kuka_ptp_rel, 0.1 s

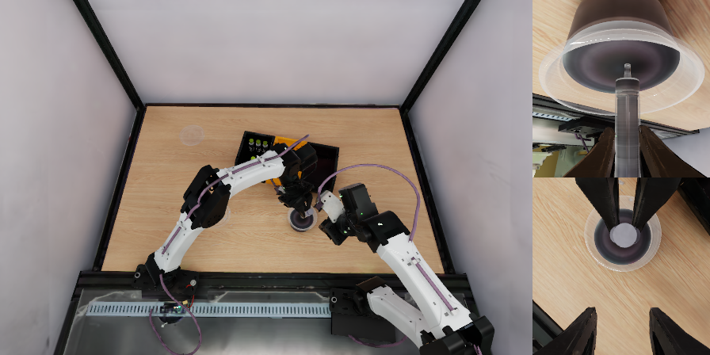R joints 29 56 48 -55 -10 -19, 189 -167 155, 31 36 -88, 77 -64 1, 36. L joints -46 133 115 -67 36 -95, 246 -107 92, -38 -44 -81, 73 -68 3, 15. Camera -133 -22 968, 49 5 -87, 11 -99 0

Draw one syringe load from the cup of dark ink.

R: PTP_REL {A1 0.10, A2 0.44, A3 0.40, A4 -0.48, A5 0.29, A6 0.22}
R: GRIP(36.0)
L: PTP_REL {A1 0.03, A2 0.15, A3 -0.47, A4 0.57, A5 0.06, A6 0.09}
L: GRIP(0.0)
